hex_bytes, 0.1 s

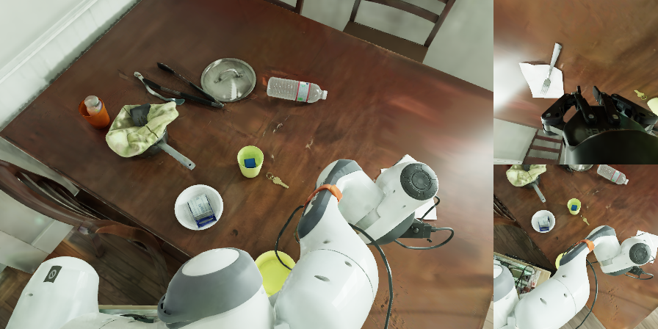R 323 917 358, 7 96 28, -100 7 2, 32. Camera 1011, -1 89 45, 100 1 0

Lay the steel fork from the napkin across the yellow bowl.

8167248008427B19439FA
